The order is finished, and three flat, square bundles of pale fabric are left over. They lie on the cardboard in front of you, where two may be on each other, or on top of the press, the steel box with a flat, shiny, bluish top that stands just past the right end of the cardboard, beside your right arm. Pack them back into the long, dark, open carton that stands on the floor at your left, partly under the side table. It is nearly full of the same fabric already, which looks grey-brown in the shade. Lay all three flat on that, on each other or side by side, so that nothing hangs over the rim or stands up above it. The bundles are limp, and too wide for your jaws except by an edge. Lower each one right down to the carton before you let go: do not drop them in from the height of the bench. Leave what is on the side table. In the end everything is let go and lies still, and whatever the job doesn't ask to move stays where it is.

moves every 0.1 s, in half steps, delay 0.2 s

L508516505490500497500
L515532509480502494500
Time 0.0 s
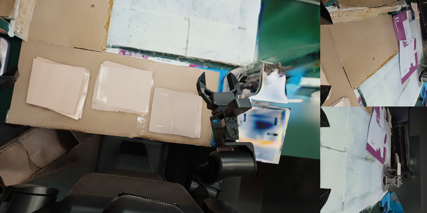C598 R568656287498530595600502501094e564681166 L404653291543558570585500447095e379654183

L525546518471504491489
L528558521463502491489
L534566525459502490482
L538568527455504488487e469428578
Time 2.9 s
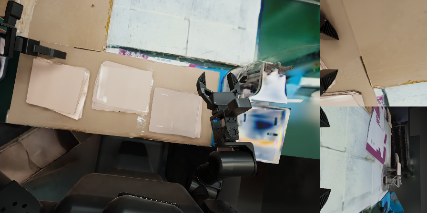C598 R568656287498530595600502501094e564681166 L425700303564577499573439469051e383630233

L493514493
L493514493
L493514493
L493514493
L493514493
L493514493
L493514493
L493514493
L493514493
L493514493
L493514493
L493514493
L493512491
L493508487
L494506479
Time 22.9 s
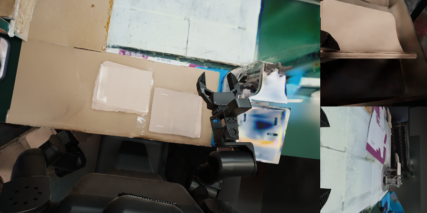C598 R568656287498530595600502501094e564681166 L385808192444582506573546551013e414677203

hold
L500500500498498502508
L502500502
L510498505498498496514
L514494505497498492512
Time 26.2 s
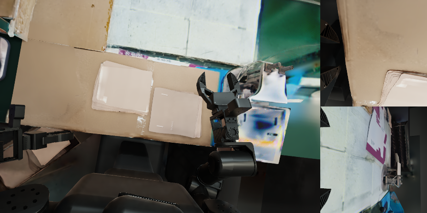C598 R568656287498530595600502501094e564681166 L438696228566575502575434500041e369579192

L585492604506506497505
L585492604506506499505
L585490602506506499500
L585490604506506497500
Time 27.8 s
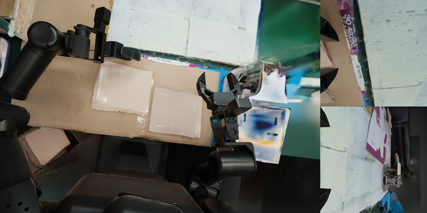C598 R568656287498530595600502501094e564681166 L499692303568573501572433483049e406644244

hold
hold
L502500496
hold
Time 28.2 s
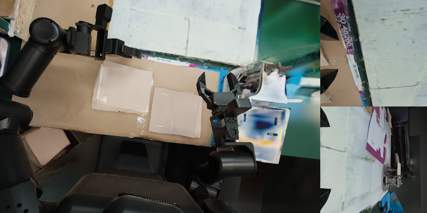C598 R568656287498530595600502501094e564681166 L500692303568573501572433483050e407644246

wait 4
L502512498
L502522496
L501530492
L499532490
L499524486
L500516482
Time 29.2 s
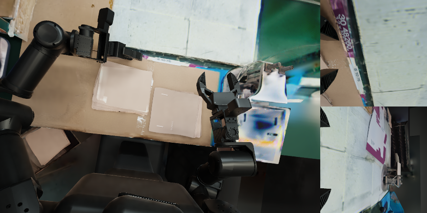C598 R568656287498530595600502501094e564681166 L500696302568573501572433482050e408645245

L494510475
L491506469
L492502459
L492502453
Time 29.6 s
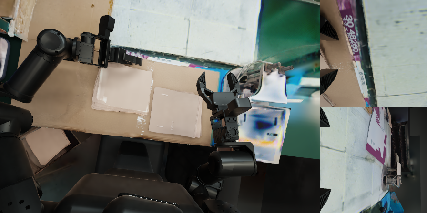C598 R568656287498530595600502501094e564681166 L500699297568573501572433482050e404648241

L491504445
L491502443
L491504441
L491502441e468512457
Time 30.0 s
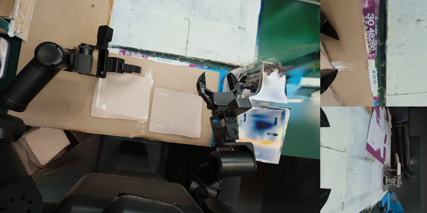C598 R568656287498530595600502501094e564681166 L499699287568573501572433482050e398650235

L491502441e470512457
L491502441
L491502441
L491504441
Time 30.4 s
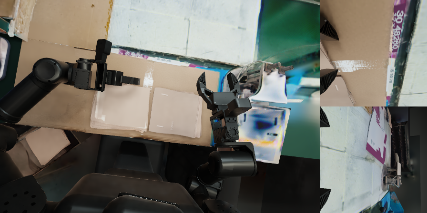C598 R568656287498530595600502501094e564681166 L498699275568573501572433482050e392651227

L491502441
L491502441
L491502443
L491502445
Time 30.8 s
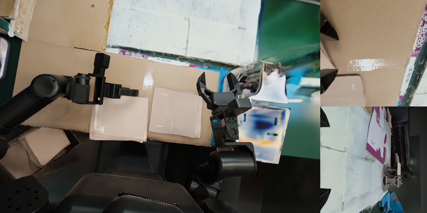C598 R568656287498530595600502501094e564681166 L496699264568573501572433482050e386650220

L492502455
L495500463
L496490478
L497482488
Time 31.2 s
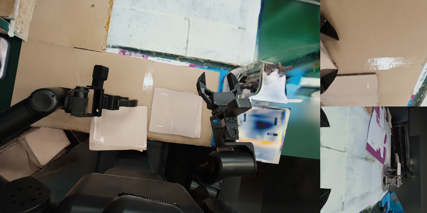C598 R568656287498530595600502501094e564681166 L495699254568573501572433482050e381648216

L487472493
L477466490498498498500
L454470476498496498500
L435478458496498498500e439400461
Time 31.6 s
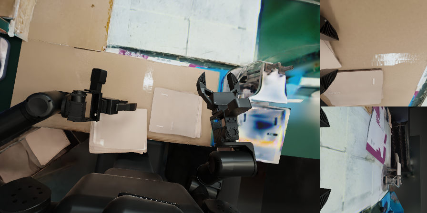C598 R568656287498530595600502501094e564681166 L493694252569573500572432483050e376640213

L413492438494498497500e436318470
L406504432492496497500
L432512446494500503500
L429514438492502501500e527350516
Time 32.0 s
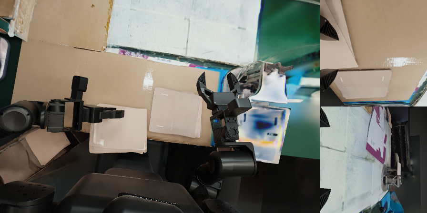C598 R568656287498530595600502501094e564681166 L478690242573569501568428487050e368612209

L410506428492498495500e536346501
L387514418490498501500
L393510418488496497500
L404508431490496497500
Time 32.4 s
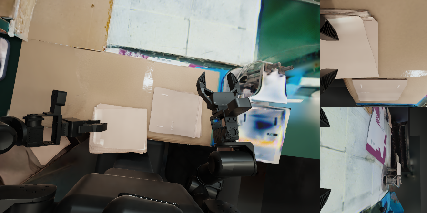C598 R568656287498530595600502501094e564681166 L462691228575566496566425490050e372581210

L415508442492496499500
L439506465
L458506478498496502500
L479502492
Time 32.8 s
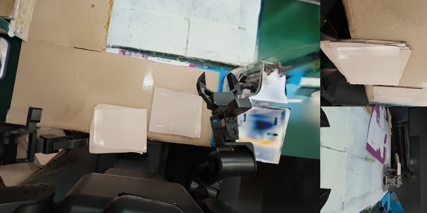C598 R568656287498530595600502501094e564681166 L446692215576564494564423495050e375571206

L488502499
L494500503
L496502504
L496502504
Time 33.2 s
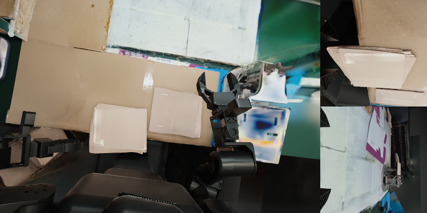C598 R568656287498530595600502501094e564681166 L444692213577564494564423496050e376570206

L496502504
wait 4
L504514500499500492500
L510526503500500482500
L520536502498498476500
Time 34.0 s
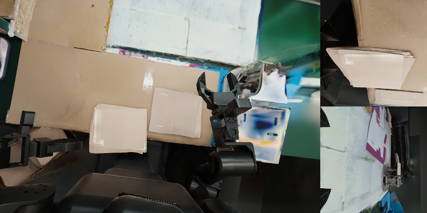C598 R568656287498530595600502501094e564681166 L443693214578563495563422495050e374573206

L524542502498498476500
L534534501498498480500
L542526502498498482500
L552512499497500486500
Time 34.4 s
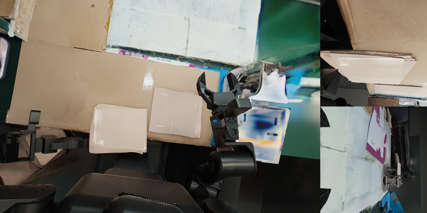C598 R568656287498530595600502501094e564681166 L448701215587549495549413497050e368588207

L554504499499500490500
L548496500501500492491
L540494499499500494491
L524492500498500496476
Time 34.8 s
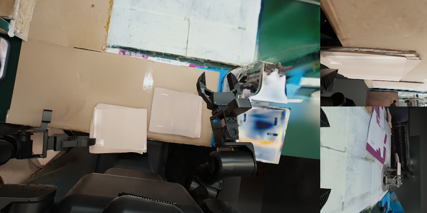C598 R568656287498530595600502501094e564681166 L457703215590543495543410497048e366598206

L512488499500500496480
L504488500500500498472
L500486500500500500480
L500484498500500500479
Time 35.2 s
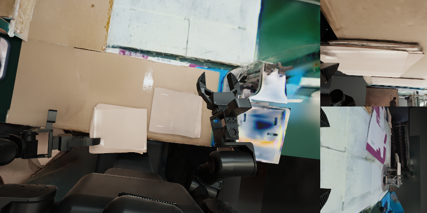C598 R568656287498530595600502501094e564681166 L460701215591541495541409497022e366599206

L500484498500500500488
L500490500500500502493
L502492500500500502494
L504494500498500500494
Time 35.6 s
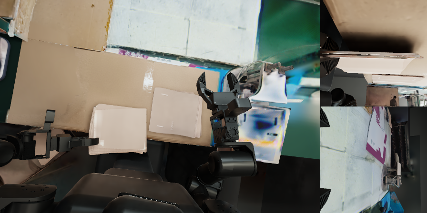C598 R568656287498530595600502501094e564681166 L459699215590542495542409497007e366596206

L504496500
L502496500
L502498500
L502498500
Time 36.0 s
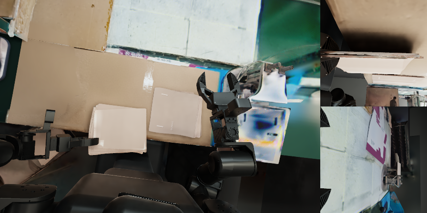C598 R568656287498530595600502501094e564681166 L459698215590543495543410498007e367595207

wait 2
L490474501500498502494
L480452504502494504494
L470436503501492508494
L468428501499492508494
